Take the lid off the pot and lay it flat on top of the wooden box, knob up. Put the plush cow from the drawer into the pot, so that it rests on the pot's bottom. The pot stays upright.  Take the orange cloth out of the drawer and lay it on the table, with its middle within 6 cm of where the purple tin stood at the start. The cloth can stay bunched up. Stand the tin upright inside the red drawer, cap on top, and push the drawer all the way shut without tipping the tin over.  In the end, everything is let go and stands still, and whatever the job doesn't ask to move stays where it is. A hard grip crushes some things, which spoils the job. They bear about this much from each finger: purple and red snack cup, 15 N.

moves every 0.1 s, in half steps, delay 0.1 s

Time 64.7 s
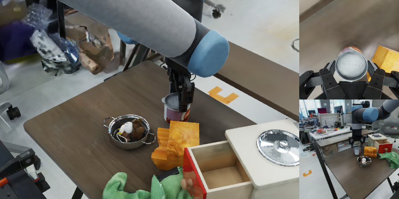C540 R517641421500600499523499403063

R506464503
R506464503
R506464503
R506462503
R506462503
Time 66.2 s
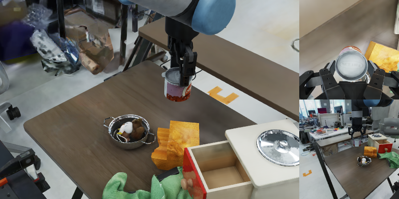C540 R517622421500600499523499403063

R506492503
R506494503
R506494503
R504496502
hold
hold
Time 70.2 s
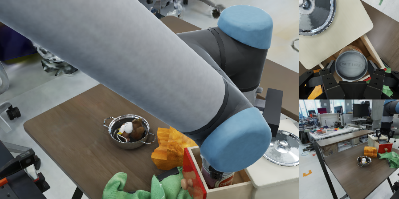C540 R533634364500600500466500406063

R496532500
R498526500
R496522500
R496516500500498500505
R496510500500498500505
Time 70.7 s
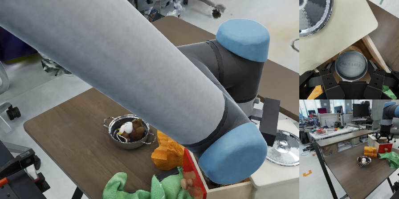C540 R533639364500600500466500406064

R498508500
R496506500
R498496500
R498486500
R500476500
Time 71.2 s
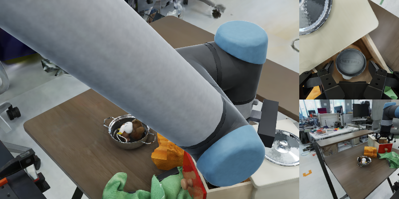C540 R533639364500600499467500406068

R500472500
R502470502
R502468502
R504468502
R502466502
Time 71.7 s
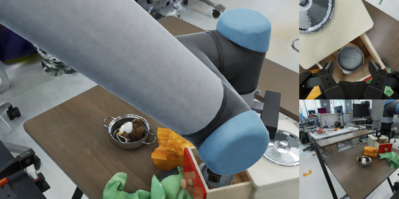C540 R533634364500600499467499406068

R504476502
R502486502
R504494502
R502494502
R502494502
R502496502
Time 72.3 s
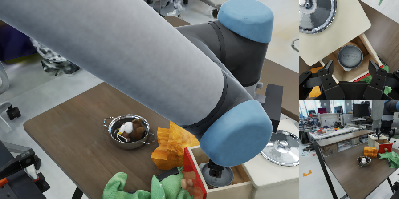C540 R533631364500600499467499406068

hold
hold
R490498499501492492500
R478498495500486484500
R471498492499480480500
R471498492499478480500
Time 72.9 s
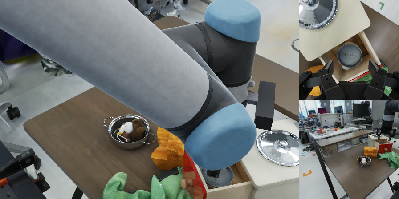C540 R531630364506600500472502404068

R468500494499478480500
R467500494499478478500
R467500494499478478500
R469500492499478480500
R469500492499478480500
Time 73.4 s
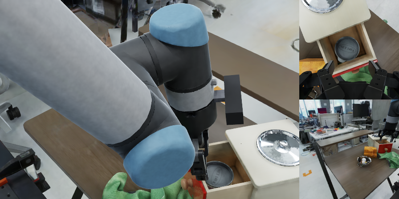C540 R524630362523597502489504401068

R469500492499480480500
R467504494499478478500
R468508494499478478500
R472518495499478480500
R478526495497480479500
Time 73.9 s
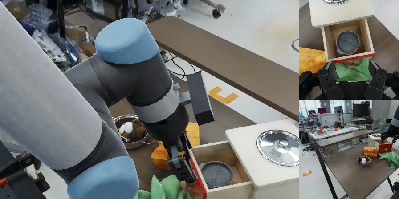C540 R518630361539592506507504400068

R486534496497480479500
R492538499497478479500
R500538500500482486500
R504538500499488492500
R514528502
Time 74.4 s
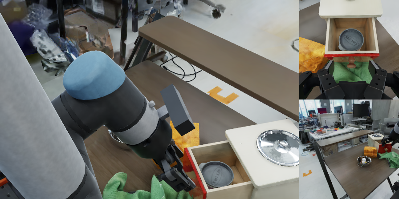C540 R517636361551585512522500402068

R522522503
R528512505
R528512503
R530510506
R530510504
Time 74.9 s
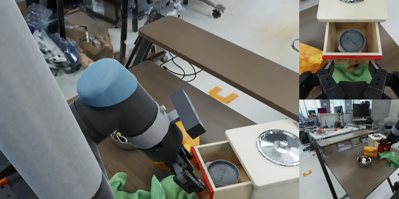C540 R522638362552585512523500403068

R530510506
R530510504
R530510506
R530510504
R530510504
